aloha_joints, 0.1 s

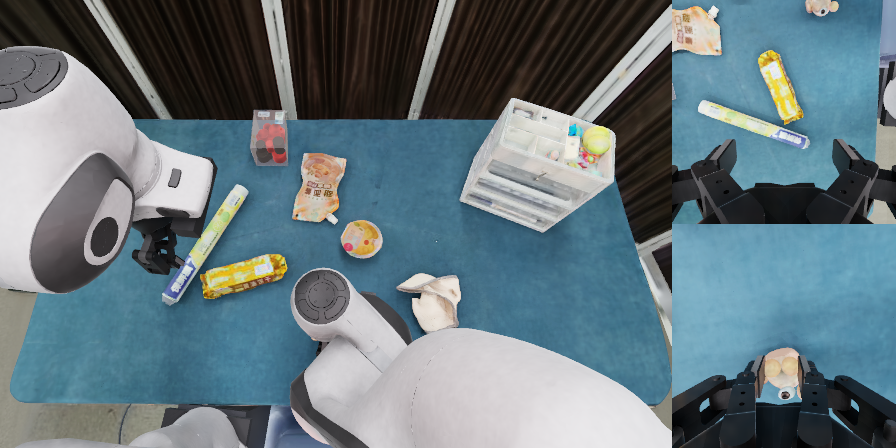R joints 20 3 27 -160 -8 162 100, 254 32 68, 2 -1 -100, -100 1 -2, 29. L joints 0 -41 0 -153 1 112 44, 330 255 325, 1 1 -100, -100 -1 -1, 85. Camera 162 7 861, 36 4 -93, 12 -99 0
[0.008, -0.724, -0.002, -2.666, 0.013, 1.951, 0.773, 1.00, 0.348, 0.049, 0.469, -2.789, -0.136, 2.834, 1.744, 0.34]

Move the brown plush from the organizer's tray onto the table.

[0.008, -0.724, -0.002, -2.666, 0.013, 1.951, 0.773, 1.00, 0.341, 0.100, 0.457, -2.741, -0.143, 2.823, 1.754, 0.00]
